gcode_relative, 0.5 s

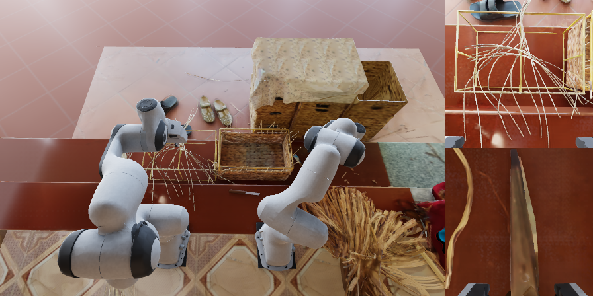R 492 -680 53, 0 1 -100, 98 -20 -1, 47. L 329 250 447, 1 -2 -100, 1 -100 2, 78. Camera -181 -9 1385, 47 1 -88, 1 -100 -1

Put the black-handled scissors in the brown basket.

T1 G91 G1 X-0.3 Y-0.2 Z-1.8 A0.0 B0.0 C0.0 S47.9
